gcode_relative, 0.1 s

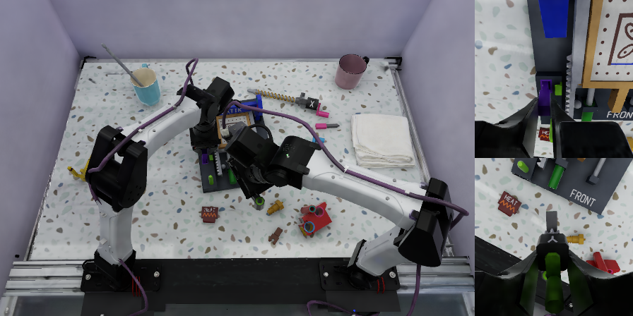R 188 -26 170, 42 27 -87, 55 -83 1, 36. L 337 101 75, 25 10 -96, 14 -99 -7, 15. Camera -168 10 949, 48 0 -88, -1 -100 0

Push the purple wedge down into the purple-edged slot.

T1 G91 G1 X0.0 Y0.0 Z0.0 A0.0 B0.0 C0.0 S0.0
T2 G91 G1 X0.1 Y8.0 Z5.8 A0.3 B-0.9 C0.1 S0.0
